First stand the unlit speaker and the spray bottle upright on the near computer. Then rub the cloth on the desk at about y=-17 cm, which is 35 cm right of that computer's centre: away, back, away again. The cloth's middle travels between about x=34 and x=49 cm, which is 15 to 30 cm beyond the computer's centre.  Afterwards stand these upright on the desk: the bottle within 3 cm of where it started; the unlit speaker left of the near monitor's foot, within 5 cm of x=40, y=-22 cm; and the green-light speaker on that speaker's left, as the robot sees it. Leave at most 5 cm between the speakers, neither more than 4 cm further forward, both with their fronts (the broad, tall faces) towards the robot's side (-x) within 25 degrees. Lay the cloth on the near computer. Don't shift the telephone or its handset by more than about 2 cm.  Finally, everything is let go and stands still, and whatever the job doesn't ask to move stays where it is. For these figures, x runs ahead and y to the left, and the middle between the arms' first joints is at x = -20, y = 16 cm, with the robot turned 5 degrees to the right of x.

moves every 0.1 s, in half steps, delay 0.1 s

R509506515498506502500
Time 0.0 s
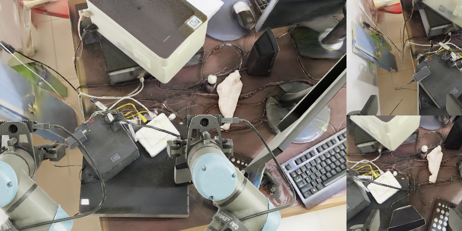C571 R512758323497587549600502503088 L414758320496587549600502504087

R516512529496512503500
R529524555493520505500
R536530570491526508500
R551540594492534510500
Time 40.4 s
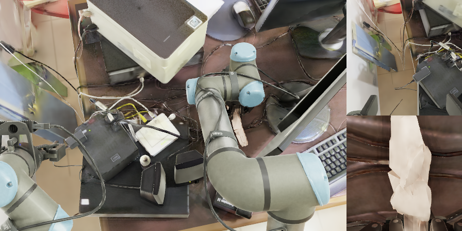C571 R552864371504594467599501515027 L414758320496587549600502504087

R496502533515500501490
R496502533515500501490
R496502533515500501490
R494500534515500501490
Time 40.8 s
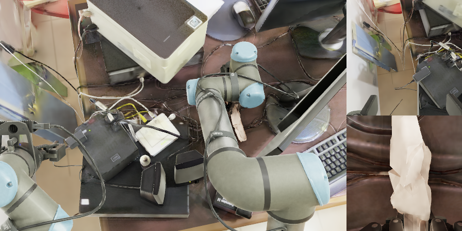C571 R552864377503597475599501515027 L414758320496587549600502504087

R496500531513500502490
R496500531513498502490
R496500533513498502490
R496502533515500503490
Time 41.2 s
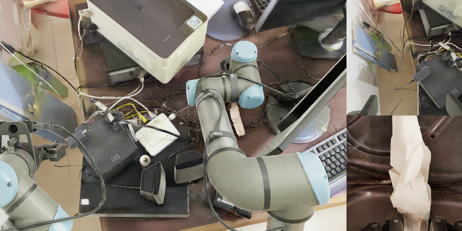C571 R551864383502599484599500515027 L414758320496587549600502504087

R496504531515500501490
R496504531515500501490
R496502531513500502490
R496504531513500502490
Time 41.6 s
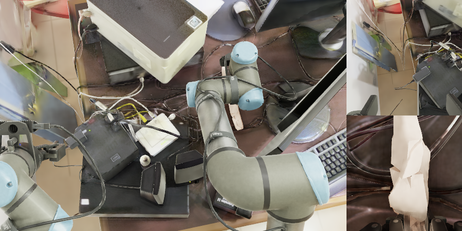C571 R550864389501600493599500515027 L414758320496587549600502504087

R494502532513500504490
R494502534513500502490
R494502534513500502490
R496502533515500501490
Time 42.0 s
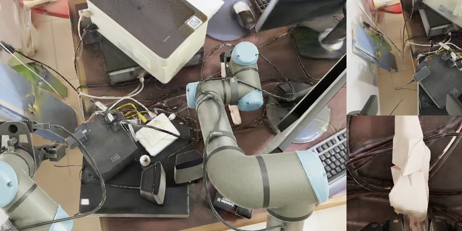C571 R549864395500600501599500515027 L414758320496587549600502504087

R496502531515500501490
R496502529513500502490
R496502531513500502490
R496500533513500502490
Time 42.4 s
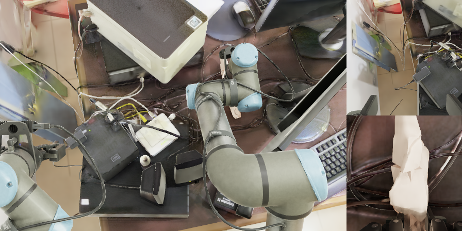C571 R549864401499600510599499515027 L414758320496587549600502504087

R496500533513500504490
R496502531513500502490
R496502531513500502490
R496502529513500502490
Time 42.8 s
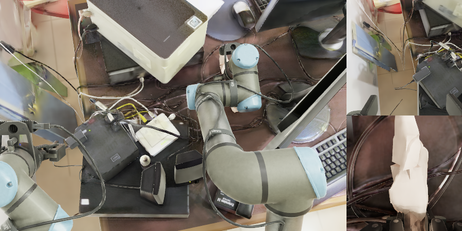C571 R548864407498598518599500515026 L414758320496587549600502504087

R495502527511500502490
R499500506504500501490
R503502485494500499490
R504500471487500498490
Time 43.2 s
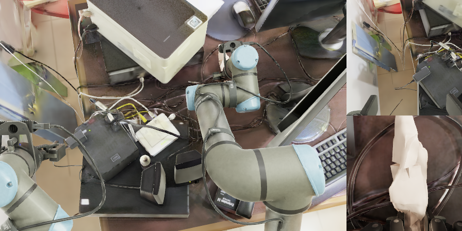C571 R547865410497597523599499515026 L414758320496587549600502504087

R504498469485500499490
R506498466487500498490
R506498466487500498490
R505498464487500498490
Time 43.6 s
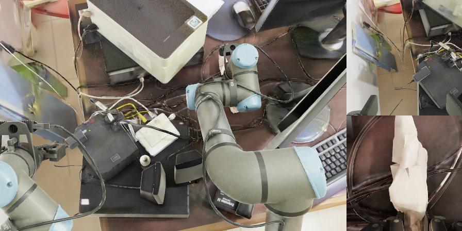C571 R548865404498599514599500515026 L414758320496587549600502504087

R506498466485500499490
R506498466485500499490
R506498466485500499490
R505498464487500496490
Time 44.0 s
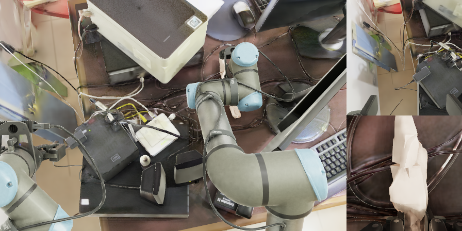C571 R549865398499600506599500515026 L414758320496587549600502504087

R505496464487500496490
R505496464485500499490
R504498469485500499490
R504496469487500498490
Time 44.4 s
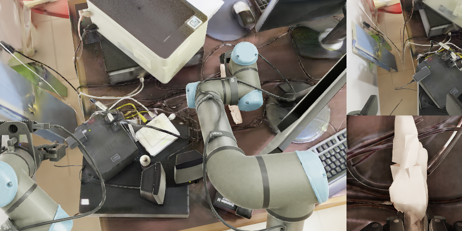C571 R550865392500600497599500515026 L414758320496587549600502504087

R504496469487500498490
R503496465485500499490
R504496467485500499490
R506496466485500499490
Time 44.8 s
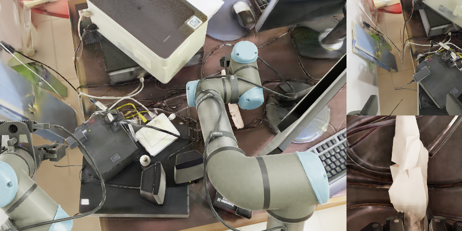C571 R550864386501599488599501515026 L414758320496587549600502504087

R504494469487500498490
R504494469487500498490
R504496467487500498490
R504496467487500498490
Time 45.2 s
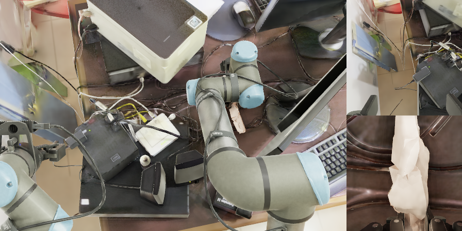C571 R551864380502598480599501515026 L414758320496587549600502504087

R504494467485500499490
R504494467485500499490
R504494469487500498490
R504498471489500498490
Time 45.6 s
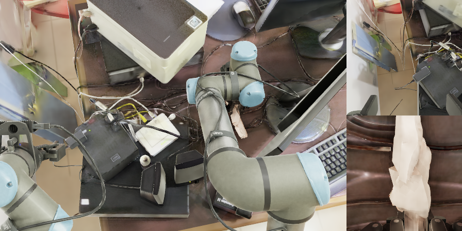C571 R552863374503596471599501515026 L414758320496587549600502504087

R505498473489500498490
R500498492496500501490
R498498513504500501490
R496500529513500502490
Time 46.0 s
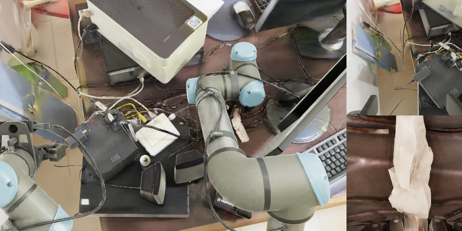C571 R552863371504594467599501515026 L414758320496587549600502504087

R498502531515500501490
R496502531515500501490
R496498533513500502490
R495498536513500502490
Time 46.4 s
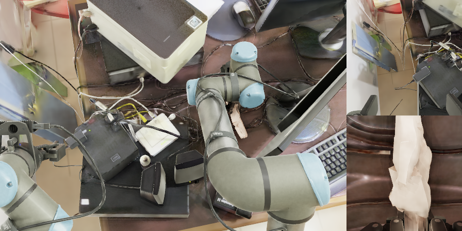C571 R552864377503597475599501515026 L414758320496587549600502504087

R496498533513500502490
R496502531515500501490
R496502529515500501490
R496502533515500501490
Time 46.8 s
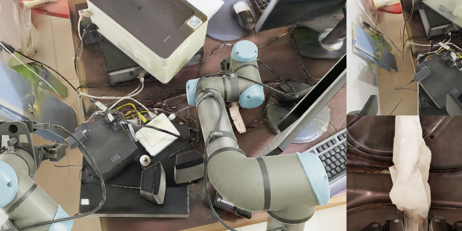C571 R551864383502599484599500515026 L414758320496587549600502504087

R494500534515500501490
R496502533513500504490
R496504531513500502490
R496502531513498502490
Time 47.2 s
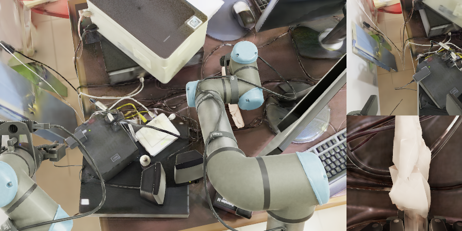C571 R550864389501600492599500515026 L414758320496587549600502504087

R496502533515500501490
R496502531513500502490
R496502531513500502490
R496502531513500502490
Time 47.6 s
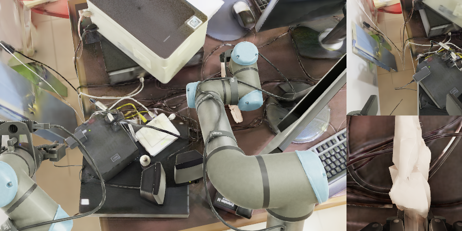C571 R549864395500600501599500515026 L414758320496587549600502504087

R496502531515500501490
R496502531513500502490
R496500531513500502490
R496500533513500504490
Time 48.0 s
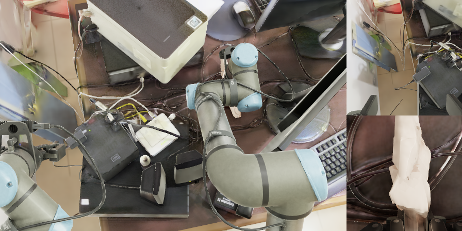C571 R549864401499600509599499515026 L414758320496587549600502504087

R496502533515500503490
R496504533515500501490
R496504531513500502490
R495502527511500502490
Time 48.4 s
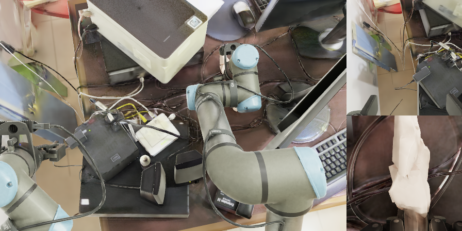C571 R548864407498598518599500515026 L414758320496587549600502504087

R497500525511500502490
R499480516508500500490
R500462508
R500430500
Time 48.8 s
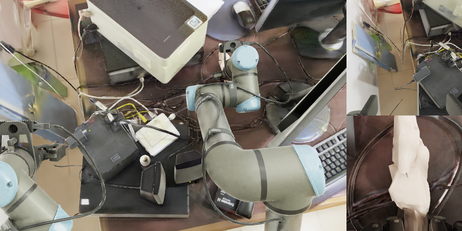C571 R548863411497597524599499515026 L414758320496587549600502504087

R500410502
R500404502
R500412502
R500444502
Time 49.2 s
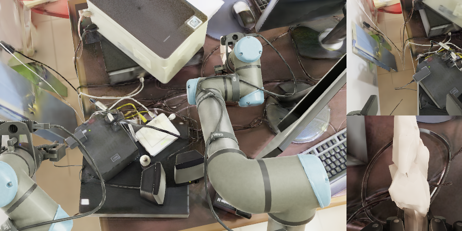C571 R548849411497597524599499515026 L414758320496587549600502504087

R500474500
R500496500
hold
R500500500
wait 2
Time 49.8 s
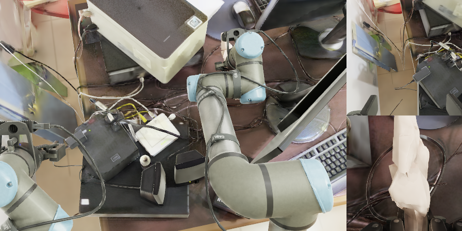C571 R548845411497597524599499515026 L414758320496587549600502504087

hold
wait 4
R500478500
R500460500
R494432489498500500490
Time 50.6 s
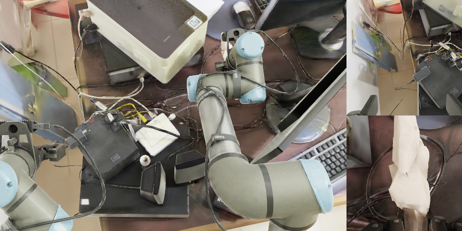C571 R548843411497597524599499515026 L414758320496587549600502504087

R487420478496498501490
R470402451492496502490
R460396432488494502490
R446394411485492505490
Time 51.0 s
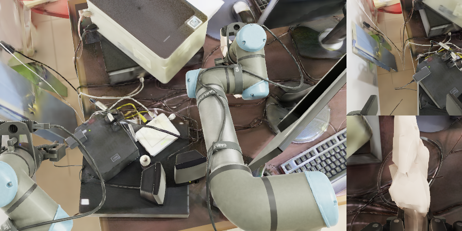C571 R544828405496598521599500516026 L414758320496587549600502504087

R440396404485492505490
R431398400485490505490
R428402396484490503490
R424408397484488503490
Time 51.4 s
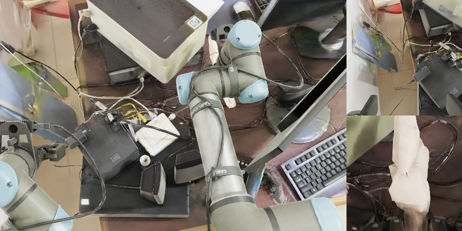C571 R533809387493599511598505521026 L414758320496587549600502504087

R421410398486488503490
R416416396487486505490
R413420393487484505490
R409428392487484505490
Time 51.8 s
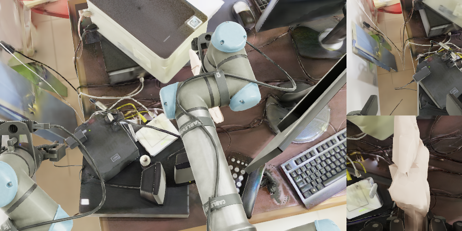C571 R519794368490599501595509529026 L414758320496587549600502504087

R407434390487484505490
R404444388487482505490
R402450387489480504490
R400460385491480504490
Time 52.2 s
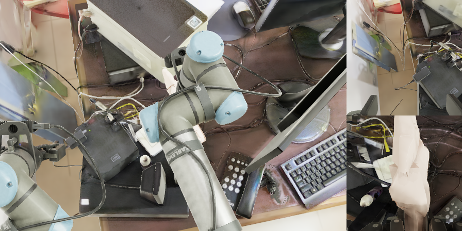C571 R502782348487599491591515538026 L414758320496587549600502504087

R399468381491480504490
R399482381491478506490
R399492379491476506490
R399510379491474506490
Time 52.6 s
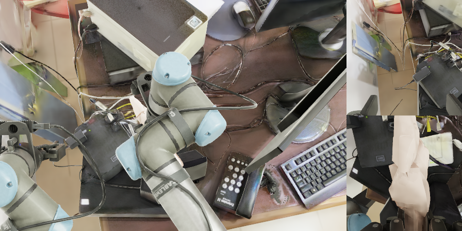C571 R483777327486598484585520549026 L414758320496587549600502504087

R401520379493474505490
R403540383495470507490
R406550386497470507490
R414574397497466507490
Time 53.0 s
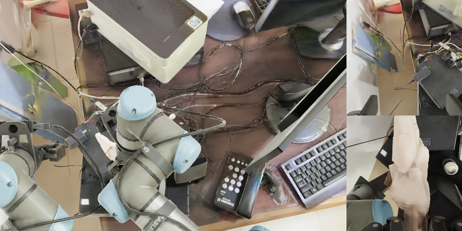C571 R465781305486596478574525562026 L414758320496587549600502504087

R420590404499464506490
R437614427502460508490
R446626445504458507490
R473638489505460505490
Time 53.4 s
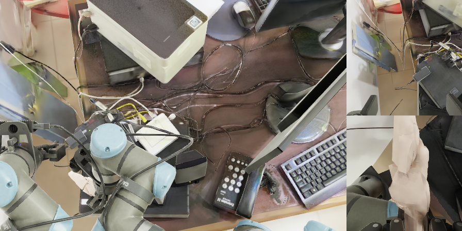C571 R451801288487596474553528580026 L414758320496587549600502504087

R489644516505460503490
R505634538504468501490
R509624537504474501490
R507600525504488501490
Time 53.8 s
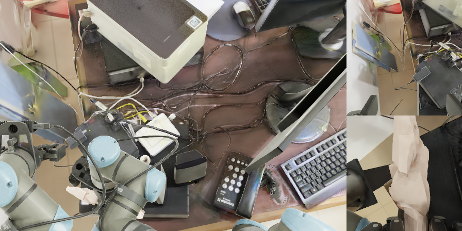C571 R449823291490596475536527589026 L414758320496587549600502504087

R504588511
R500560502
R502544500
R500520500
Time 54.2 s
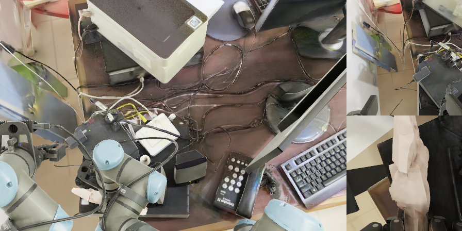C571 R450837294491597476532526591026 L414758320496587549600502504087

R502512500
hold
hold
R502502500498500498523
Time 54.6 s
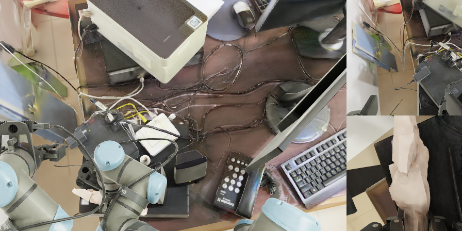C571 R450839294491597476532526591026 L414758320496587549600502504087

R502504500497498496523
R502502500498498498523
R500498500500500500517
R500496500500500500505
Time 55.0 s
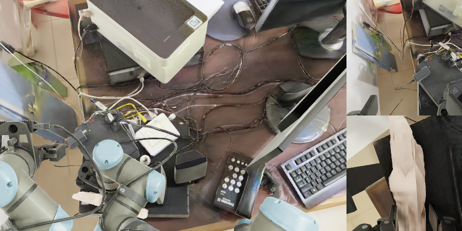C571 R451839294492596475532526591046 L414758320496587549600502504087

R500496500
R500474500
R500452500
R498418502500502500500
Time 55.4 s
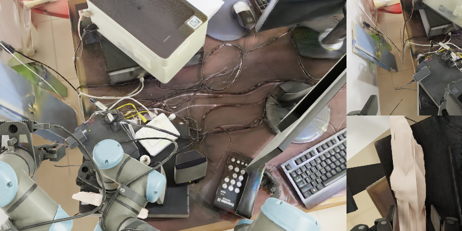C571 R451837294492596475532526591049 L414758320496587549600502504087

R498406502500504498500
R497412507499516494500
R496430509498526490500
R495448515495542485500
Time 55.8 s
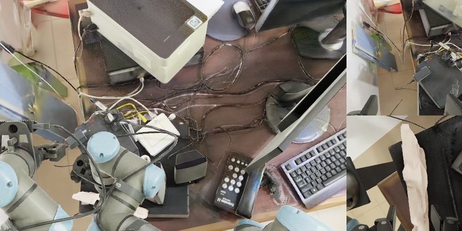C571 R450822294493597475538526589049 L414758320496587549600502504087

R494452520494550481500
R494458524493562477500
R496462523495566474500
R501468524495570474500
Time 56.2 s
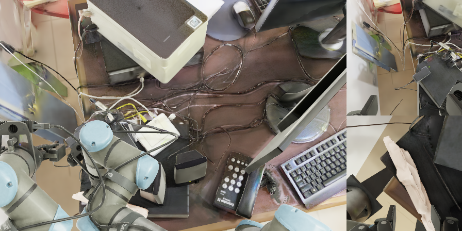C571 R449813298496596474568522570049 L414758320496587549600502504087

R503470524497568474500
R507474523497568474500
R507476523497568474500
R509478525497570474500
